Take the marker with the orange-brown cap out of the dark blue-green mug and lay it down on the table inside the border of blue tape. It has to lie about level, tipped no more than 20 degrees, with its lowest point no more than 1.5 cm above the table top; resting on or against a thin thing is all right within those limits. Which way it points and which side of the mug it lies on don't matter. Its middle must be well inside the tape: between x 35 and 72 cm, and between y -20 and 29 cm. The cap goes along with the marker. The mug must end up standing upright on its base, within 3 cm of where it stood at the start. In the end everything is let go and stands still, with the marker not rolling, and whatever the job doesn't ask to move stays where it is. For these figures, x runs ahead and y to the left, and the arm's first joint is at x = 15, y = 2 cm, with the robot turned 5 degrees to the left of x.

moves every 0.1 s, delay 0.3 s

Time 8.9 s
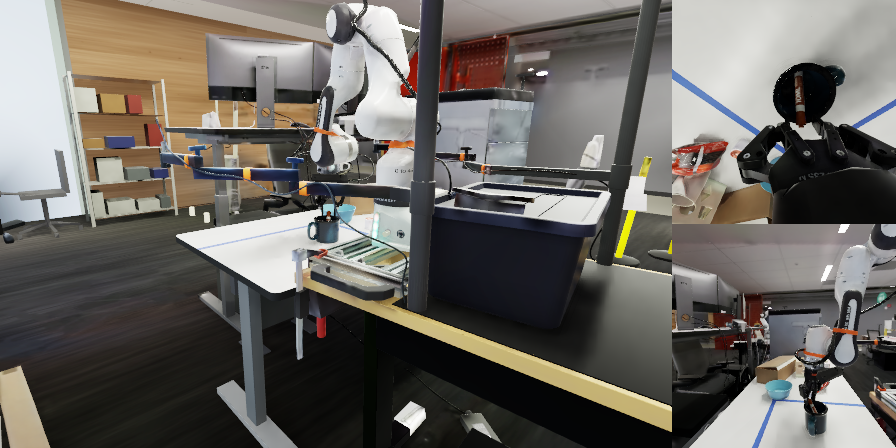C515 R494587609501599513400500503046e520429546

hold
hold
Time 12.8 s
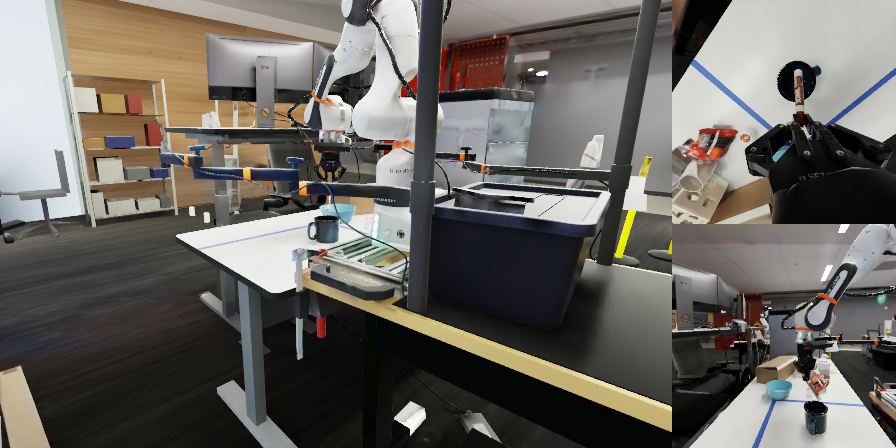C515 R495562614499600496400499503018e531420535

R499503504
R499502504
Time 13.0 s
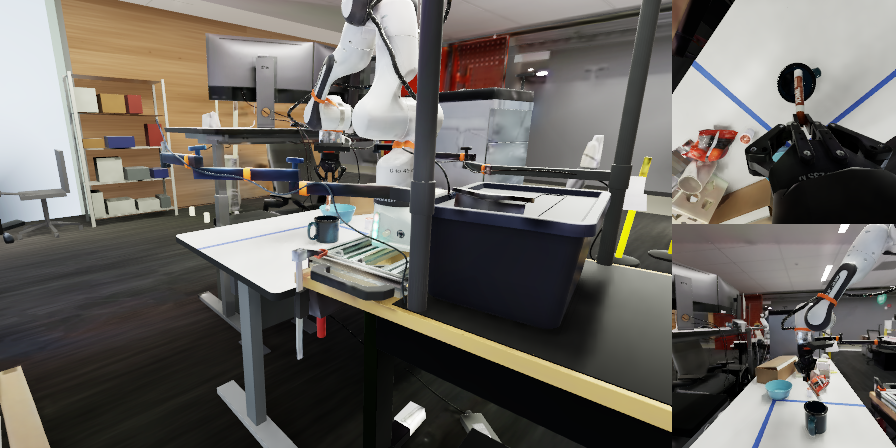C515 R495562613499600494400499503018e531421535

R499501502
hold
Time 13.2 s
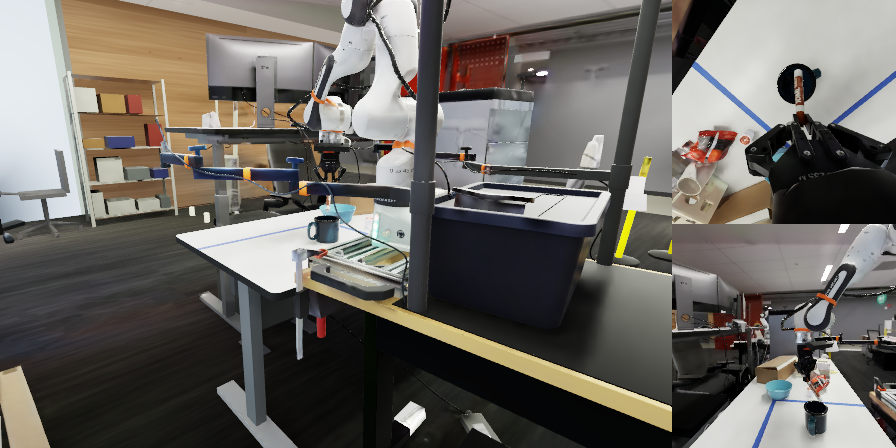C515 R495563613499600493400500503018e531421535

hold
hold
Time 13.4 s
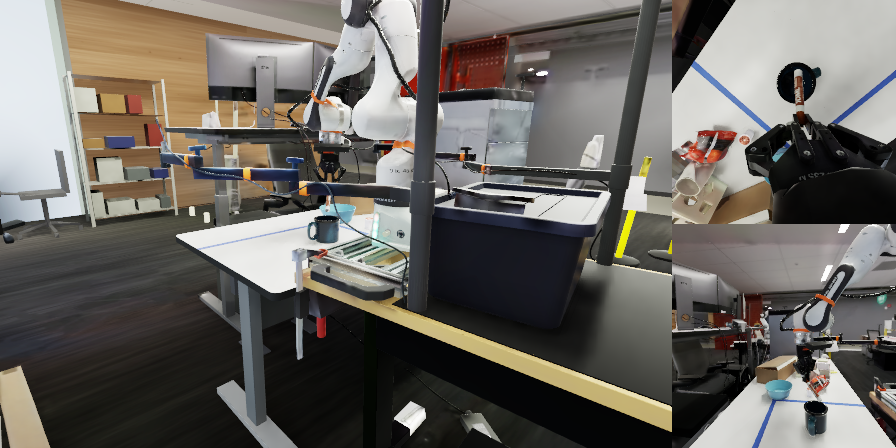C515 R495563614500600493400500503018e531421536

R501498499
R501498499
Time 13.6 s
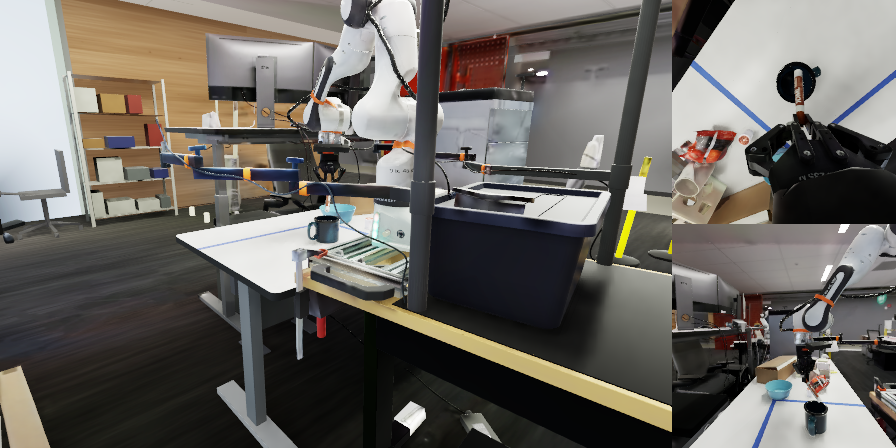C515 R494564614500600493400500503018e531421537

R501498499
R501498499
R501498499
R501498499
R501498499
R501498499
hold
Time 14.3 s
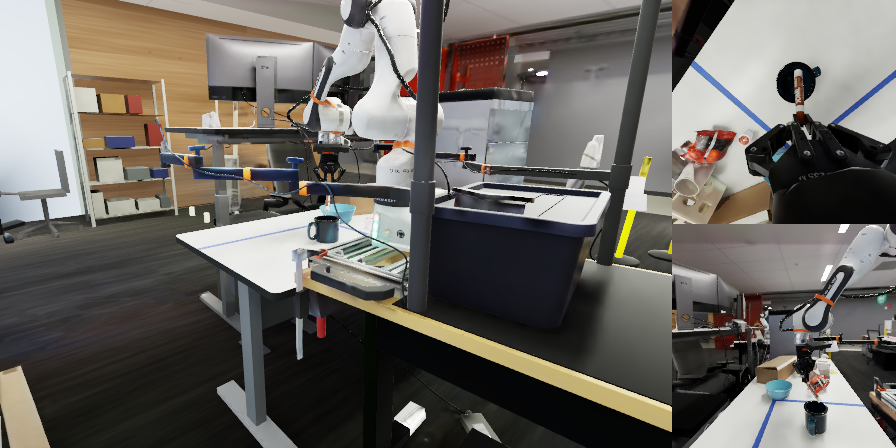C515 R494564614500600493400500503018e531421537

hold
hold
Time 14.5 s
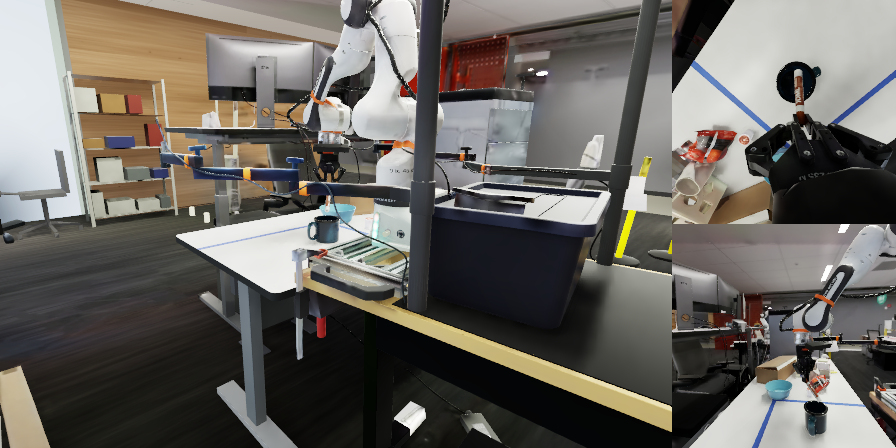C515 R495563614500600493400500503018e531421537

hold
R501501498
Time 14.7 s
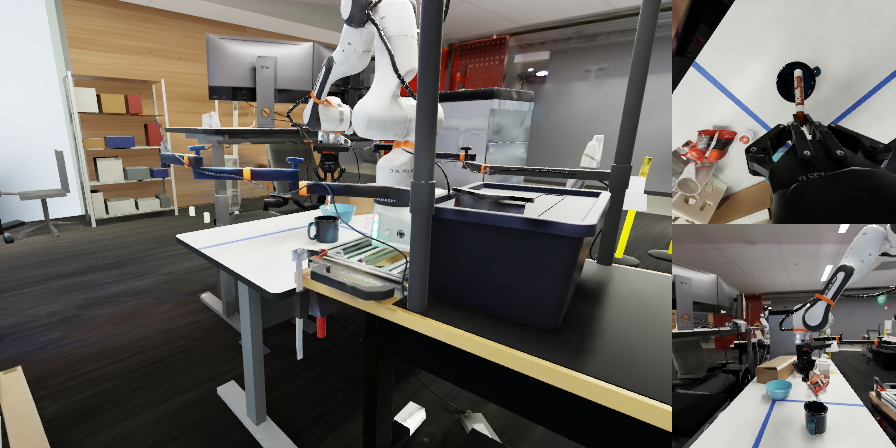C515 R495563615500600493400500503018e531421537

R501501499
R486502498496498500490
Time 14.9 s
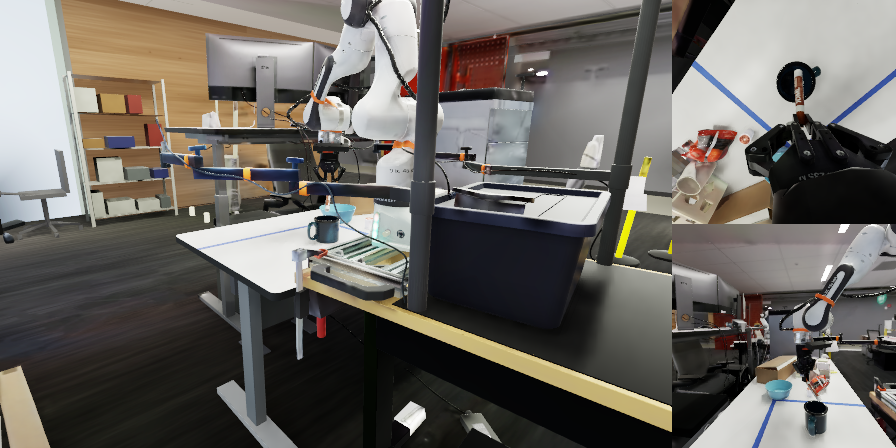C515 R495563614500600493400500504018e531421536

R471503497493496500490
R458504498490495500490
R448511501489495500490
R445519504487495500490
